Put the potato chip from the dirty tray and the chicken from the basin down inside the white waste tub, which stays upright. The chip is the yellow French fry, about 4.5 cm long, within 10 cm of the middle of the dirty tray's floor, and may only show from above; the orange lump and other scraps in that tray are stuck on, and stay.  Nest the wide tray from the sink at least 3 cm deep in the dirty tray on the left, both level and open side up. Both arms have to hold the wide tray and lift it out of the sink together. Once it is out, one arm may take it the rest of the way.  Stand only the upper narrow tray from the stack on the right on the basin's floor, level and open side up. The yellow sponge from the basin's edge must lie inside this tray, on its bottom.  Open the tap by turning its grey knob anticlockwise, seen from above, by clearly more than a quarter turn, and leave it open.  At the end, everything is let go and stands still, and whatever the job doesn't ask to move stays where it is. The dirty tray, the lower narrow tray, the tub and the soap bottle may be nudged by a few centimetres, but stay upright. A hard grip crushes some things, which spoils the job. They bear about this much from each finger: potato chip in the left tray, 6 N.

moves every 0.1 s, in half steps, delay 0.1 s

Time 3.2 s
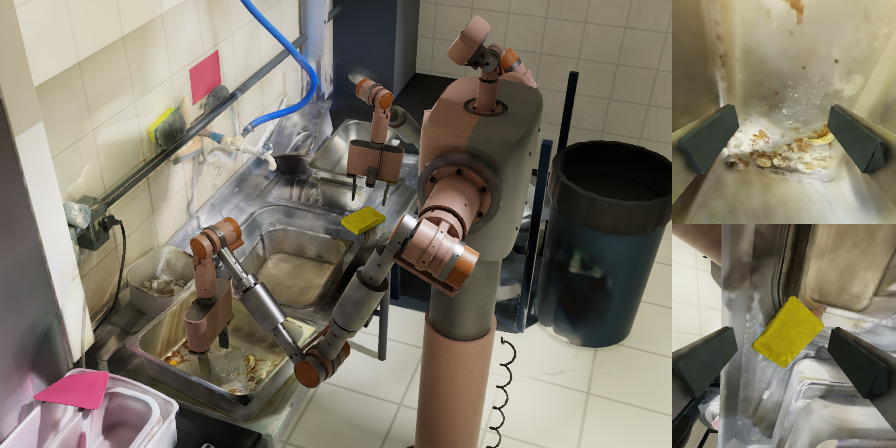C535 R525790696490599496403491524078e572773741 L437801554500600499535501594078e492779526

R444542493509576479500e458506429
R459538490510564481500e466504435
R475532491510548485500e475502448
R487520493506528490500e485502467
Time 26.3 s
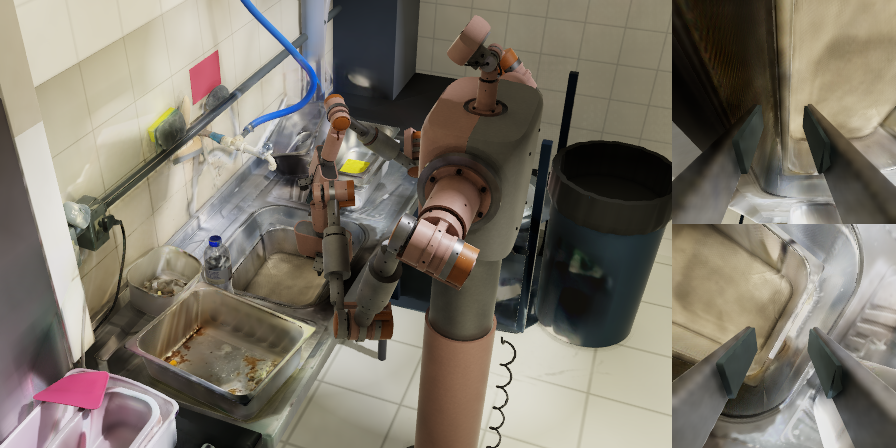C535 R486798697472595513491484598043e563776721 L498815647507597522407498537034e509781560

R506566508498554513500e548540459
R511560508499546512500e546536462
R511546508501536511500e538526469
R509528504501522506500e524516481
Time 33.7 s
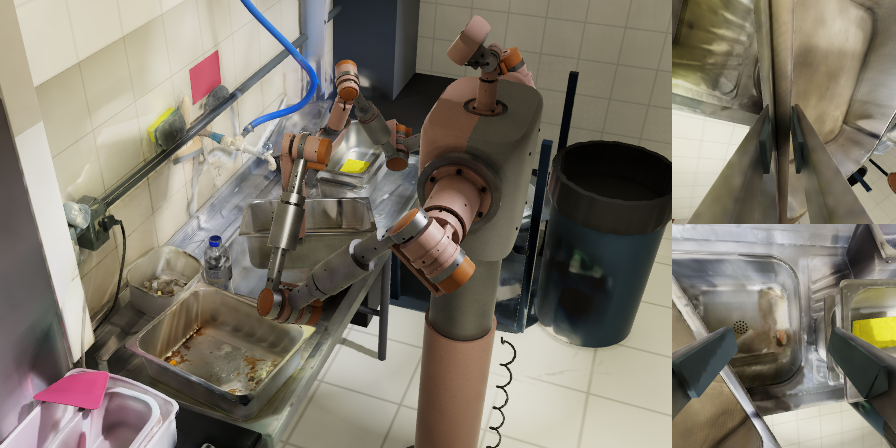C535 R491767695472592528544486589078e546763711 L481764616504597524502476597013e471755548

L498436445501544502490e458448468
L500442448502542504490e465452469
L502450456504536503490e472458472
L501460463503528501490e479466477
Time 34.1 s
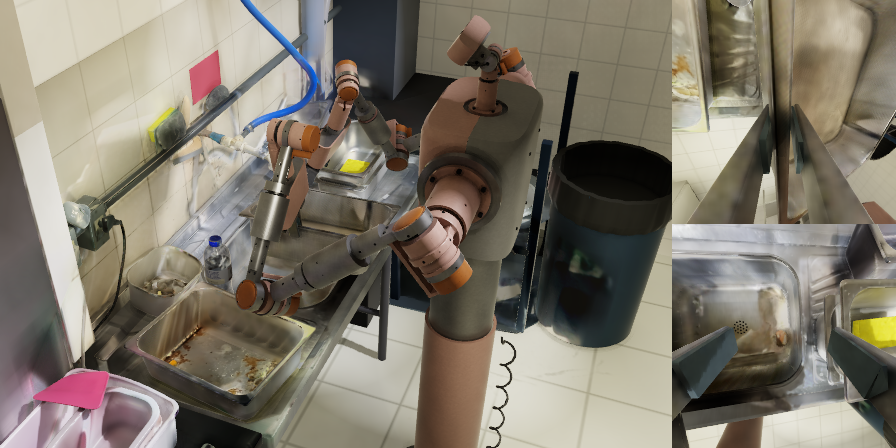C535 R491767695472592528544486589078e546763711 L481752605510597522535475591013e463745541

L501470472501518502490e484474483
L501482484501510502490e491484491
L501494493e495494496
hold
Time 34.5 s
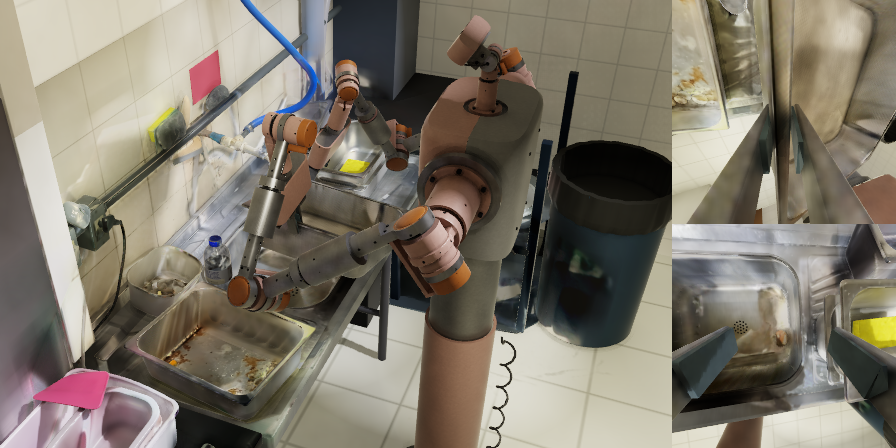C535 R491767695472592528544486589078e546763711 L482746601512597522546475585013e460740538

hold
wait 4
L495502494499500498490e498498492
L480508474495500496490e492496468
L461514451494502492490e489494436
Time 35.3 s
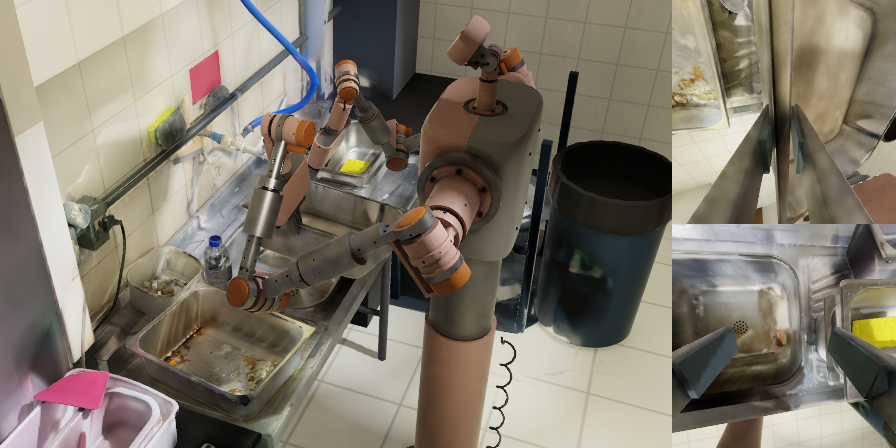C535 R491767695472592528544486589078e546763711 L481747600513597522546475585013e460740535

L443516426493502490490e488490405
L434514404493500488490e490484379
L429508386495498487490e498474359
L427500374499496485490e508464347
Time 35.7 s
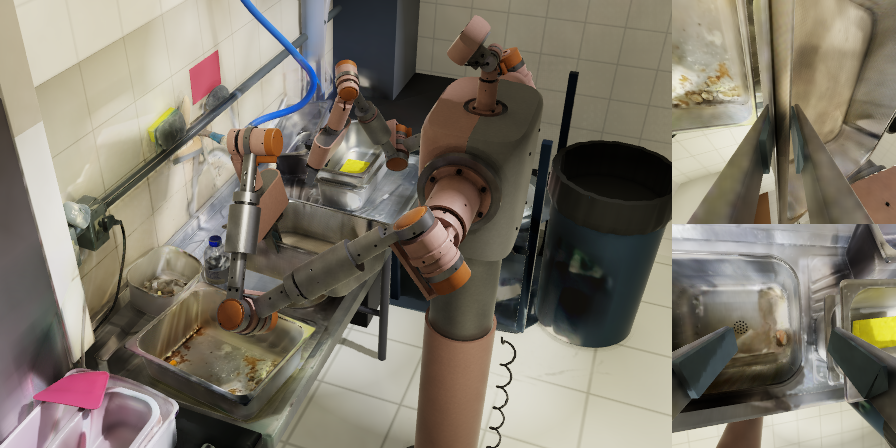C535 R491767695472592528544486589078e546763711 L470749583521596517547475585013e458737515

L431488365503496485490e519456343
L437474364508494489490e533448347
L446462368511492492490e542442356
L455454377513492495490e550440372
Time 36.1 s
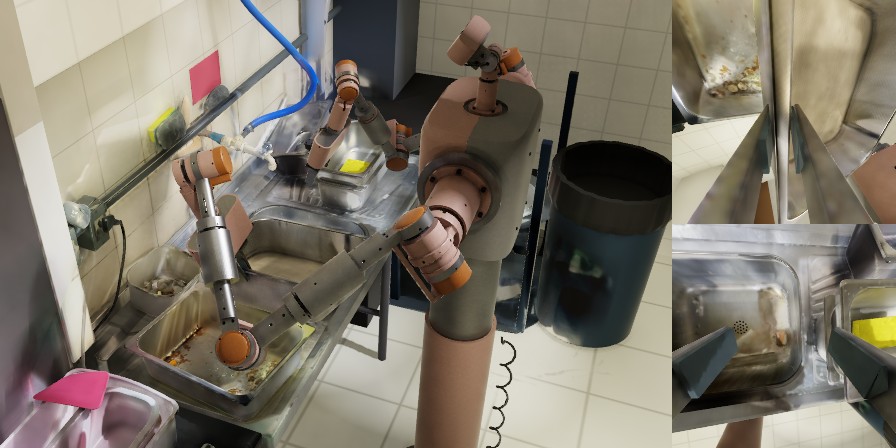C535 R491767695472592528544486589078e546763711 L457747560529593520544468584013e461729488

L466450392513494500490e551440392
L476452411513494502490e549448413
L484460431511494503490e541460436
L492476459505496502490e526476464
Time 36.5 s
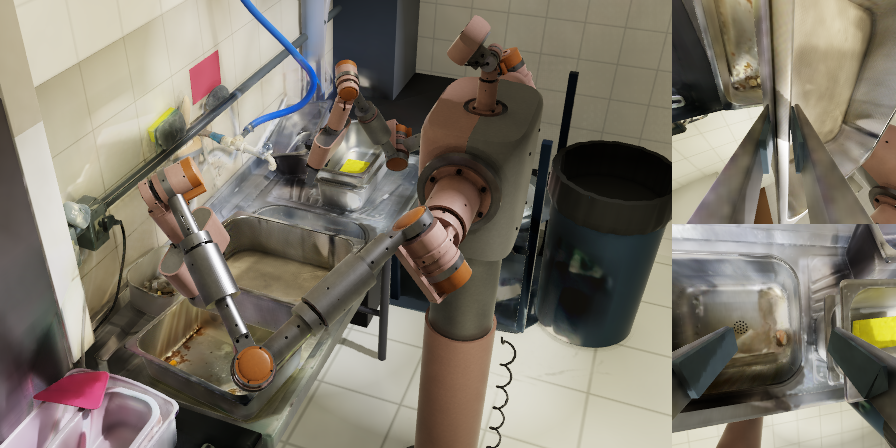C535 R491767695472592528544486589078e546763711 L449736536529590532541458581013e471717464

L499490485e509488486
L501498497
hold
hold
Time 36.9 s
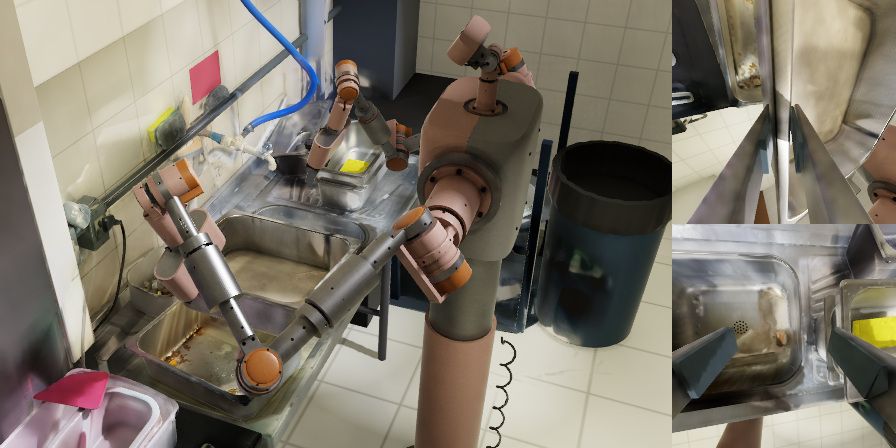C535 R491767695472592528544486589078e546763711 L448734532528590533539458582013e474714461

hold
L490506503502502499490e497506506
L459520508504504503490e485520524
L426542514505504504490e473536543
L407564517504504503490e465546562
L406580520500508500490e461552577
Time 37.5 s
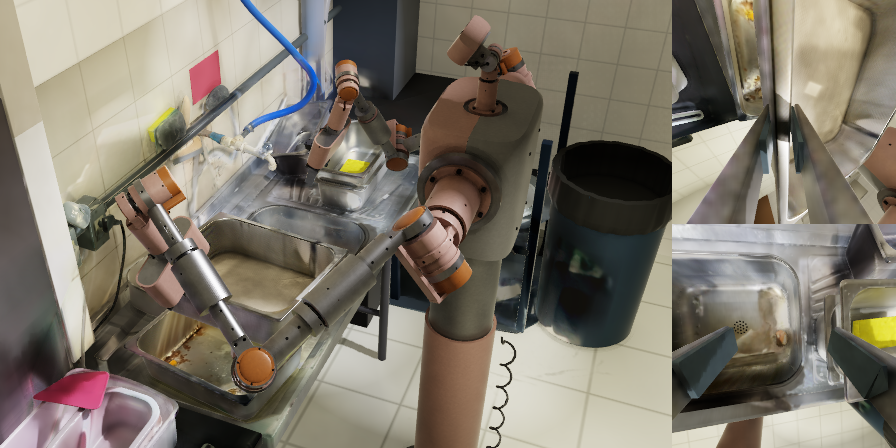C535 R491767695472592528544486589078e546763711 L437741534526590535544457579013e470719467

L419590522496510497490e464552582
L438590524495510496490e471546578
L460576519495510496490e480536565
L481548512495506496490e489522540
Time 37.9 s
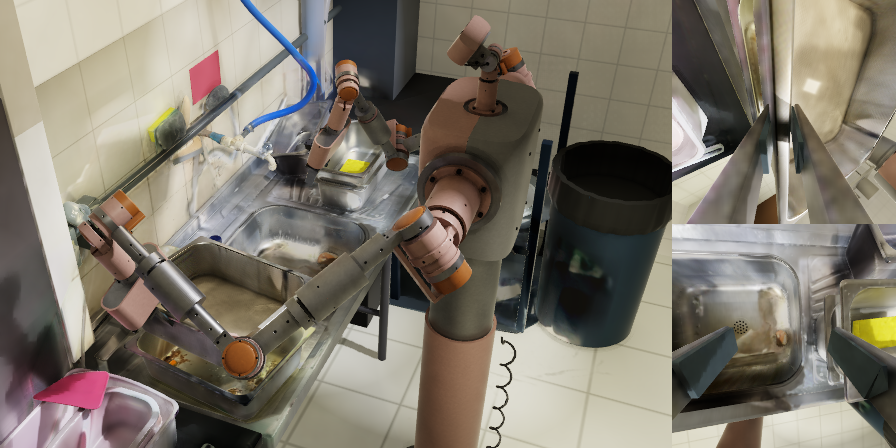C535 R491767695472592528544486589078e546763711 L421758538529591531549458576013e464728481

L496518505e495508516
hold
hold
hold
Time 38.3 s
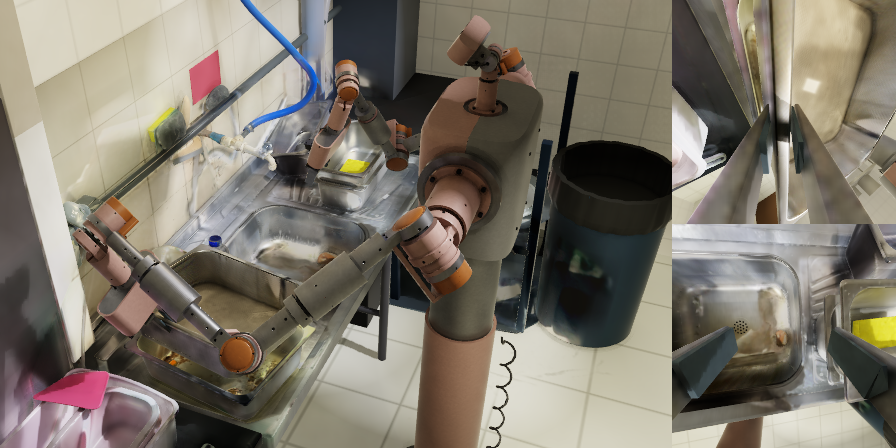C535 R491767695472592528544486589078e546763711 L420763540531590529550458576013e463731486

hold
L501512497
L504524495502498499490
L505528493502496499490
L503528494
L504522495500496500490
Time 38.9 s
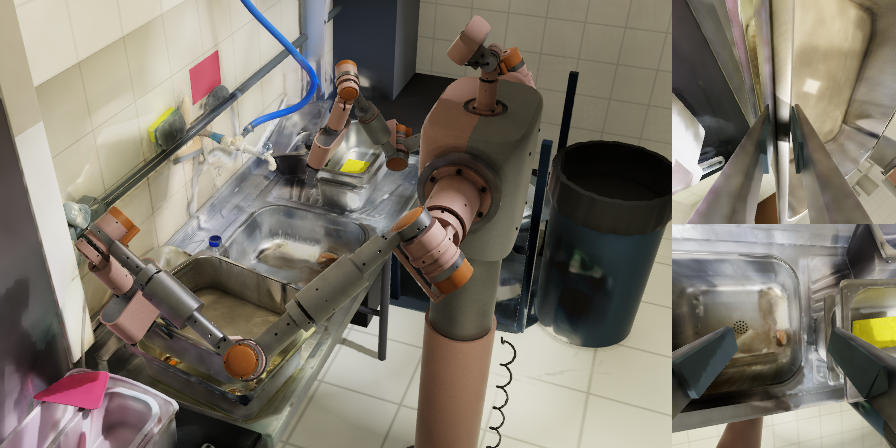C535 R491767695472592528544486589078e546763711 L420767539531590530549457576013e464734484

L504522495
L503526494500496500490
L505528493
L505528493500498500490
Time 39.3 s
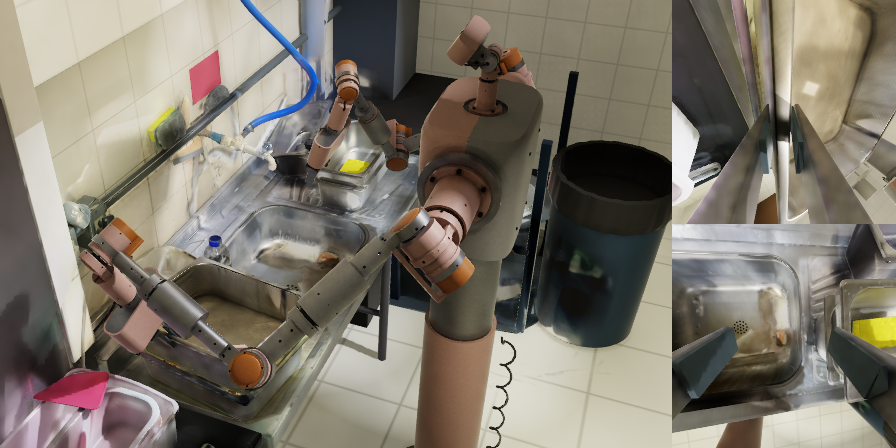C535 R491767695472592528544486589078e546763711 L421772538530590532546457578013e466736482

L503522494
L503512496500500500528
L501504497500500500529
L499502498498500501516
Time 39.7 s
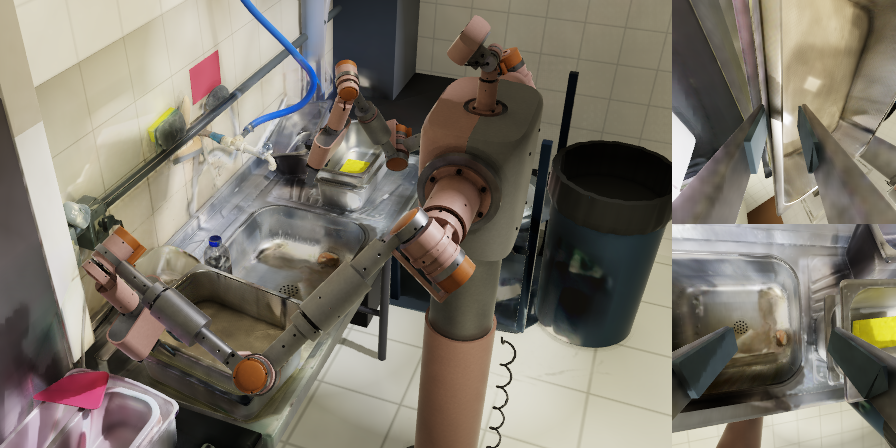C535 R491767695472592528544486589078e546763711 L421775537530590533546457578033e468738481

hold
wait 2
L491470487
L481438476
L496426509501498502505
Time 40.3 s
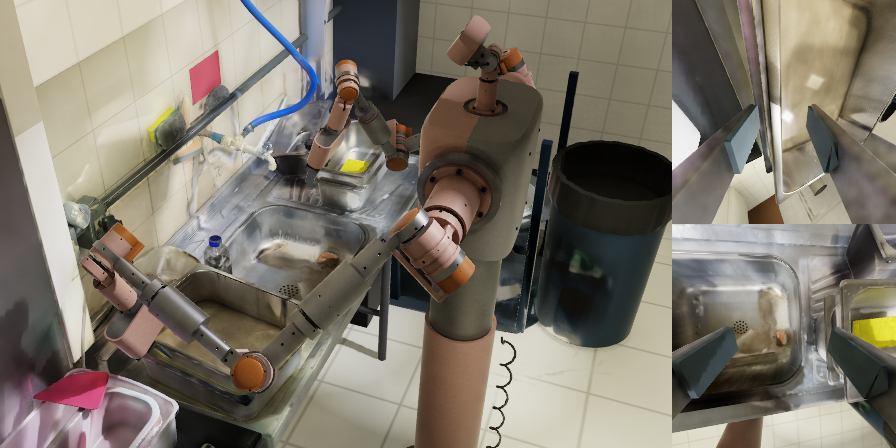C535 R491767695472592528544486589078e546763711 L420771536529590532546457578041e467736482

L519430544500498500505
L530436561
L533440566
L534444568
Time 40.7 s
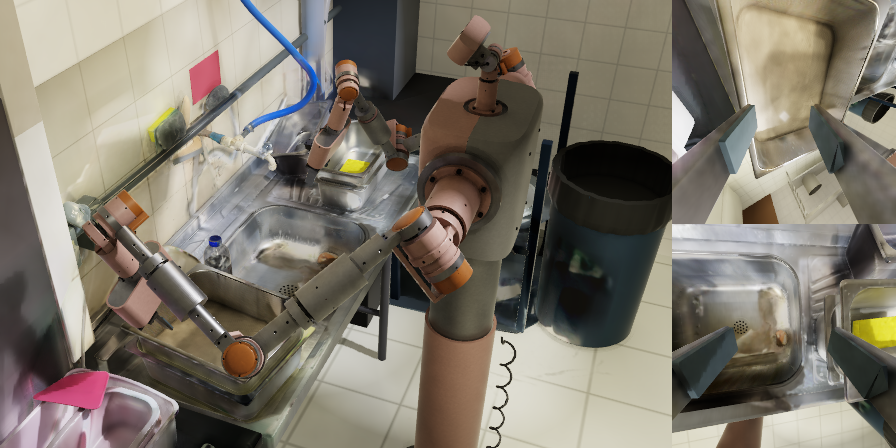C535 R491767695472592528544486589078e546763711 L423758542529590533544457579045e464732485

L535444567
L535446567
L534446568
L519468540
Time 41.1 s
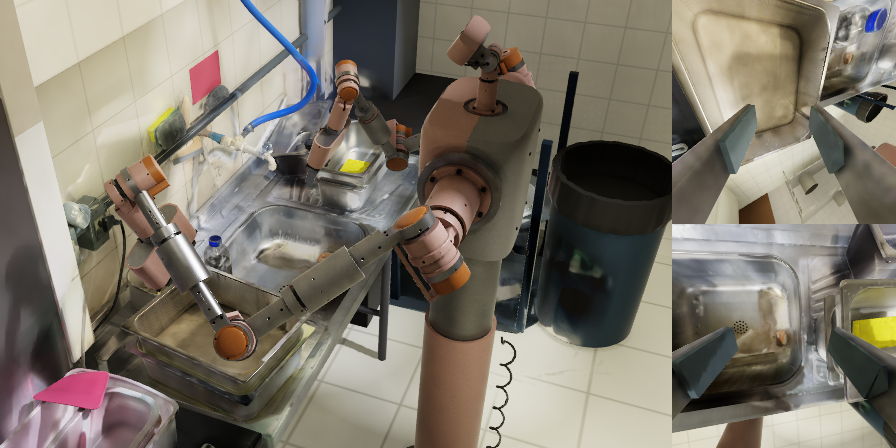C535 R491767695472592528544486589078e546763711 L431745557529590533544457579045e459729493

L506490511
hold
hold
R498502501499498498500e500500500
R496508500500494496500e502502499
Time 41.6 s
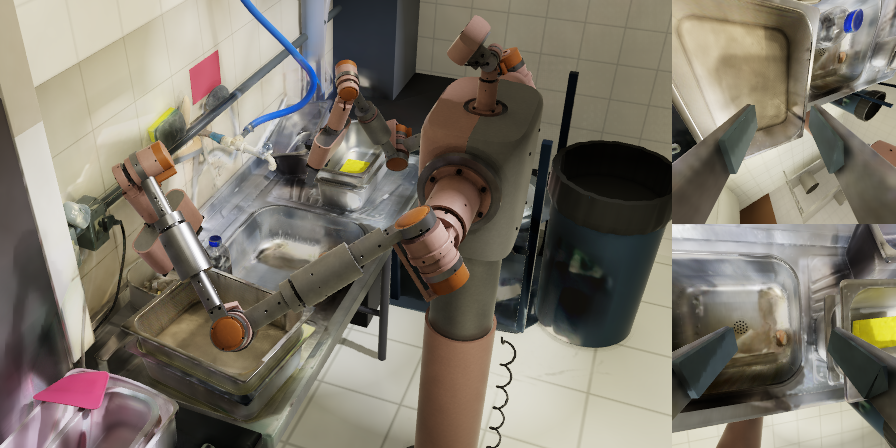C535 R491767695472592528544486589078e546763711 L433742561529590533546457578045e458728496

R496518500504488491500e504506498
R493528499507480487500e507508496
R492538497508474485500e509512495
R492546497509470482500e511514494
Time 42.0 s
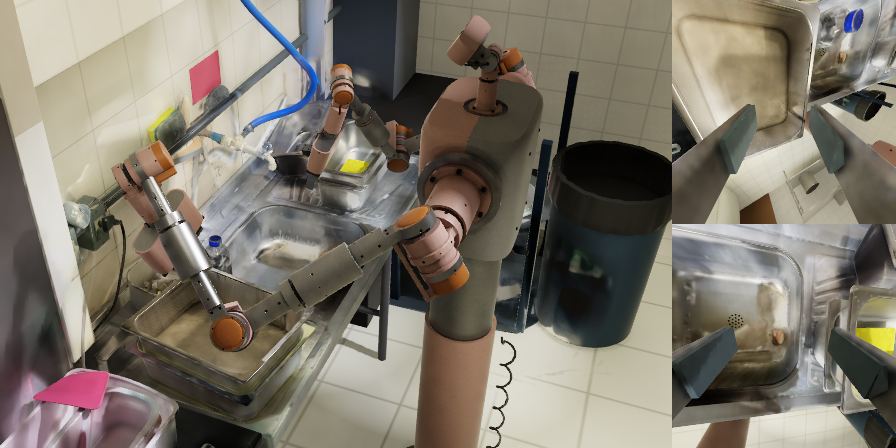C535 R490770696475593528534482592078e547763710 L433742561529590533545457578045e458728496

R490554498508466477500e512514493
R490562498508462476500e512514493
R494568497509460475500e514516493
R496574497508458473500e515518490
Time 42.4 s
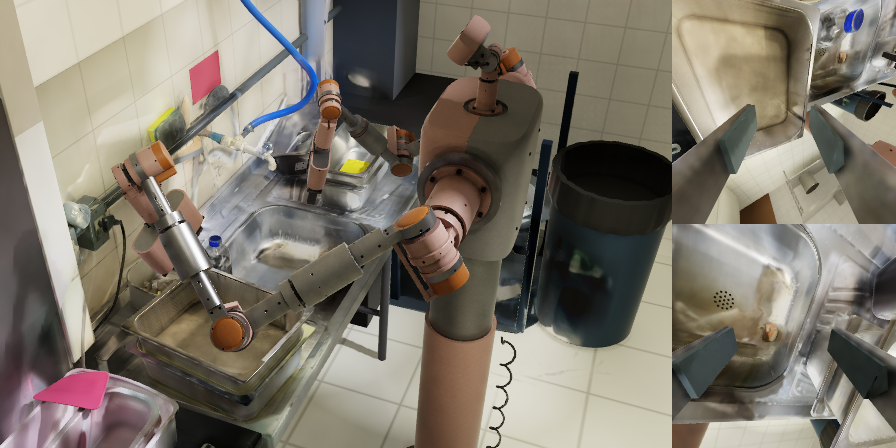C535 R488783695483594529501471596078e550767709 L433742561529590533545457578045e458728496

R499578498507454471500e517518489
R503580501507454469500e517518489
R507584501507454469500e515516490
R511584499505454470500e518516491
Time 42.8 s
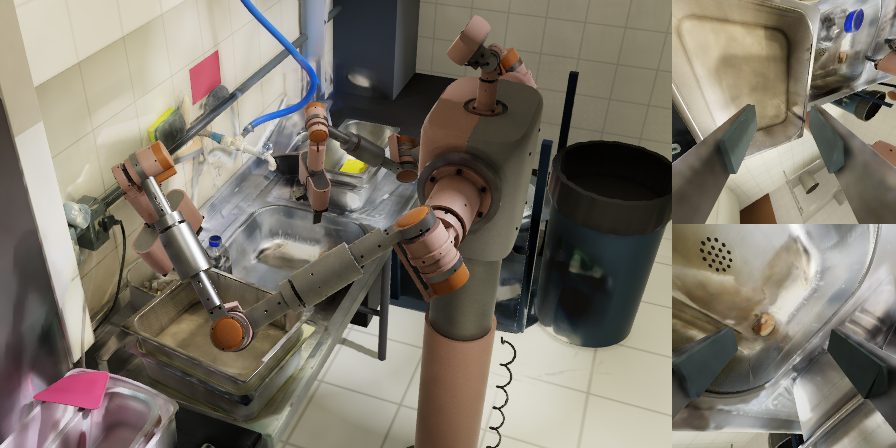C535 R487799695493595530461470587078e553771707 L433742561529590533545457578045e458728496

R513584500504454469500e517516489
R517582502502456470500e515516490
R520578503501458472500e516516492
R520574503502460474500e516514492
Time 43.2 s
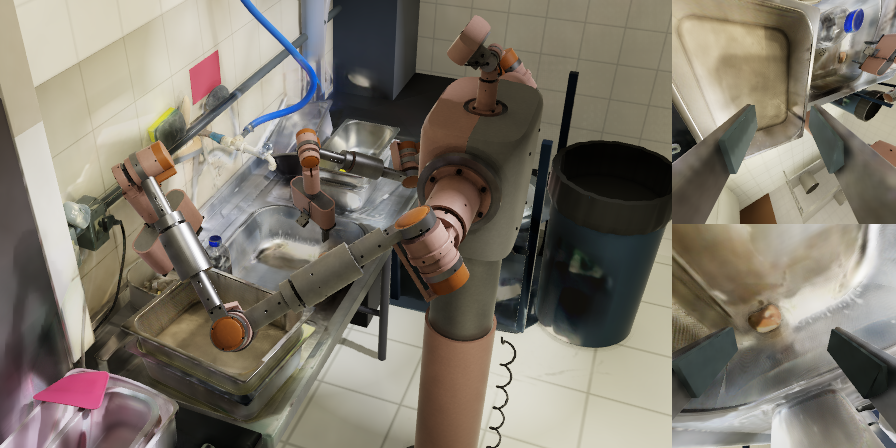C535 R490816695503595532428480566078e556774705 L433742561529590533545457578045e458728496

R520568503501464477500e514512493
R522560502500468478500e512510493
R519550501499474480500e510508493
R516540501499480485500e508508494
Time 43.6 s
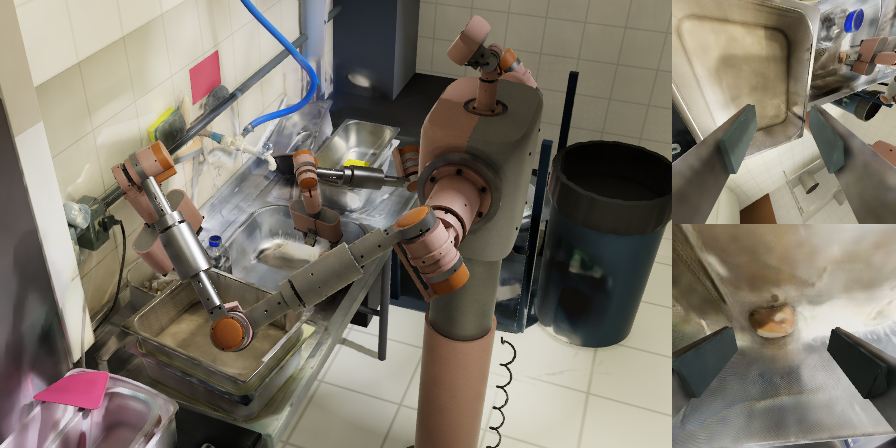C535 R494829696511593534411494545078e559776704 L433742561529590533545457578045e458728496

R513530502499484489500e507506496
R508518503499490494500e506504499
R503508501e502502499
hold
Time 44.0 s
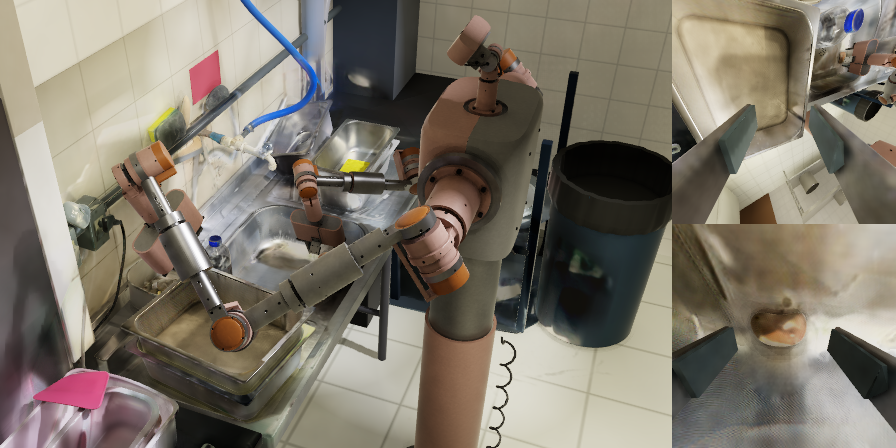C535 R496834696513593534406500535078e560777703 L433742561529590533545457578045e458728496

hold
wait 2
R505510504
R506520508
R507526510
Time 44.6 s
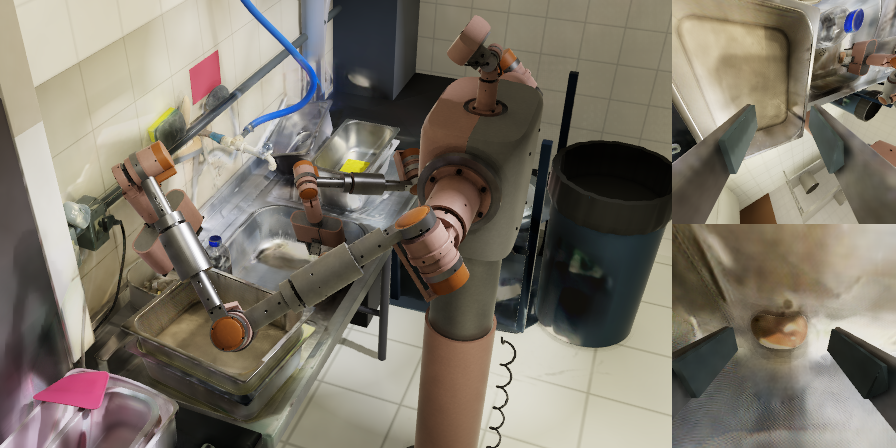C535 R496836696513593534406500535078e561778703 L433742561529590533545457578045e458728496

R508526511
R510526511e508506520
R508526511e508504523
R509526513500498500500
